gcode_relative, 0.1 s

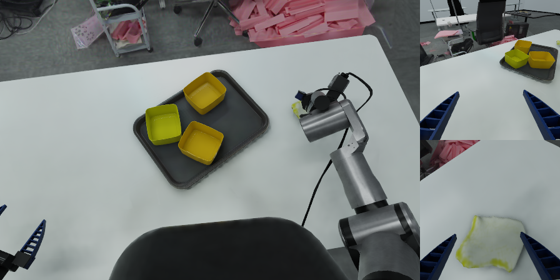R 549 -425 87, 59 -34 -74, -59 -80 -10, 102. L 237 409 230, 87 -39 -29, -41 -91 0, 102. Camera 120 -21 904, 38 -4 -93, -9 -100 0

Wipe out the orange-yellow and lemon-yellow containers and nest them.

T1 G91 G1 X-4.6 Y2.3 Z-3.0 A-0.3 B1.8 C0.1 S102.2
